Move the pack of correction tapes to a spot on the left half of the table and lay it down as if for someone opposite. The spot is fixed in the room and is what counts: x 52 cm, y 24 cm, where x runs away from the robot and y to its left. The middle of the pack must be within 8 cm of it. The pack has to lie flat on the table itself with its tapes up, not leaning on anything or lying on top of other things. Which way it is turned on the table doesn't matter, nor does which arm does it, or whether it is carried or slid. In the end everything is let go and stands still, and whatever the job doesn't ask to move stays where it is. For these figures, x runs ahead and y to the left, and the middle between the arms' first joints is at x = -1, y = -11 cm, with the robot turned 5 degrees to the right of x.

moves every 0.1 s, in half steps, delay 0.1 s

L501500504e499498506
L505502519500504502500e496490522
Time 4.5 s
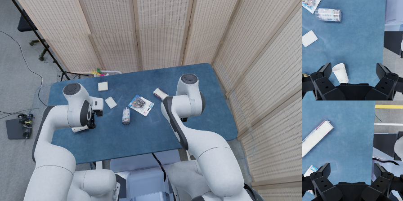C561 R541734358502600498514498401085e554649242 L419733349498600502509502400085e430649230

L511504542499508504500e494478548
L521510570497514506500e491466582
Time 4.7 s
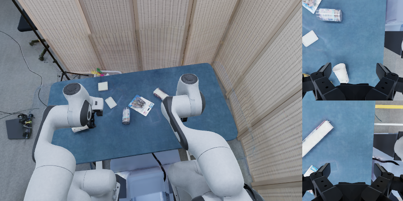C561 R541734358502600498514498401085e554649242 L419732350498600503509503400085e430649230

L532520601495520507500e486454621
L546536627492526509500e484446661
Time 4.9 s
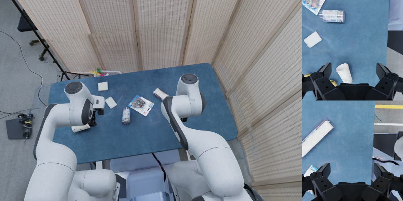C561 R541734358502600498514498401085e554649242 L420732354497600505506505400085e430648233

L559554649490532509500e484450694
L574574664489536508500e490460719
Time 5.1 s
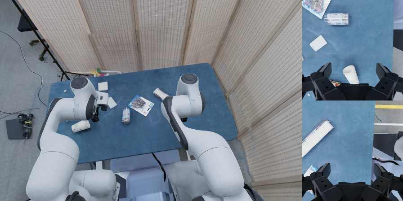C561 R541734358502600498514498401085e554649242 L424733362496600506500506400085e429645241

L590594671489538506500e496476736
L603612673489540506500e505498744
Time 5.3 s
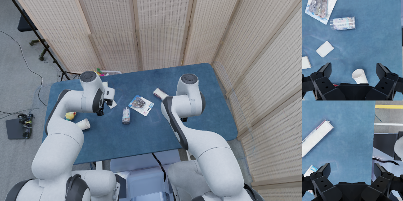C561 R541734358502600498514498401085e554649242 L430737373494600505492505400085e428642254

L619630665489540504500e513520743
L629644655490540500500e520542734
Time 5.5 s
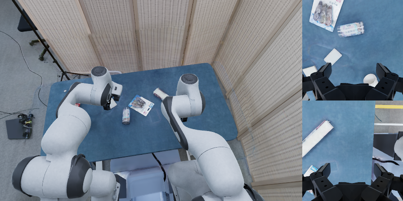C561 R541734358502600498514498401085e554649242 L438744384494600504482503402085e429641269

L635654638490538498500e527562721
L634658619492536497500e532576700
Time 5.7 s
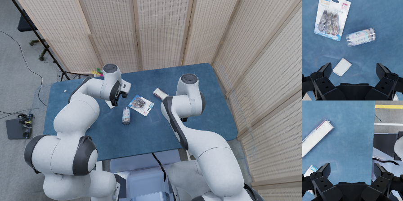C561 R541734358502600498514498401085e554649242 L448754394495600503473502404085e430643285

L628654600492534497500e534584676
L617644580495530495500e534586650
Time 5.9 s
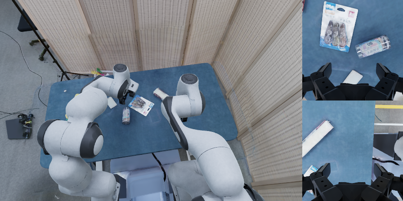C561 R541734358502600498514498401085e554649242 L458765402497600502465501406085e432648299

L599626563497524495500e531582623
L577600547497520495500e525570593
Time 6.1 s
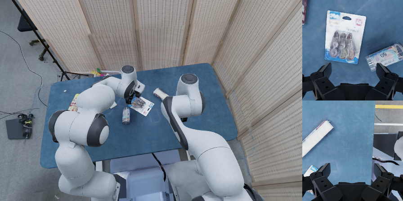C561 R541734358502600498514498401085e554649242 L468776407499600501459500409085e435653309

L551568535498514498500e518552564
L524538524500510502500e510532536
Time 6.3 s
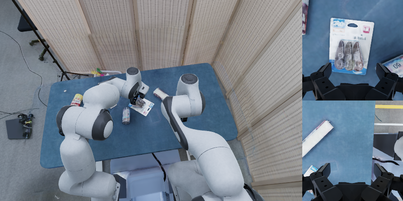C561 R541734358502600498514498401085e554649242 L474784409501600500455500411085e436658316

L507516517502506502500
L500506512
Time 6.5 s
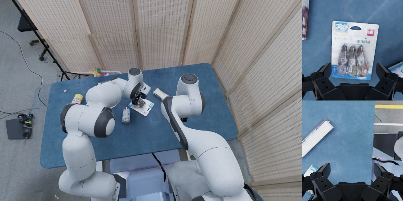C561 R541734358502600498514498401085e554649242 L476786411501600499453500411085e437660318

L499504508
L499504506
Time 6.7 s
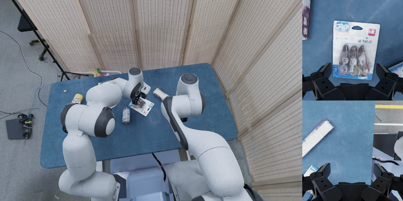C561 R541734358502600498514498401085e554649242 L476786411501600500453500412085e437661319

L497506504
L499506504
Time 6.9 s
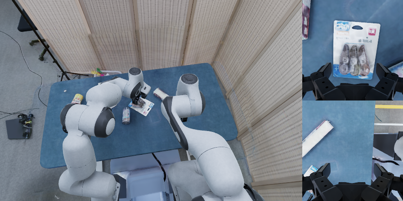C561 R541734358502600498514498401085e554649242 L476786412501600500453501412085e437661319

L499506504
L502506502
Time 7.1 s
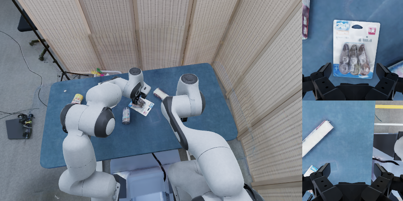C561 R541734358502600498514498401085e554649242 L476786412500600500452500412085e437661319

L502506502
L502504502
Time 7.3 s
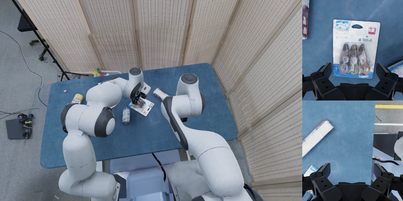C561 R541734358502600498514498401085e554649242 L476786412500600500452500412085e437661319

hold
hold
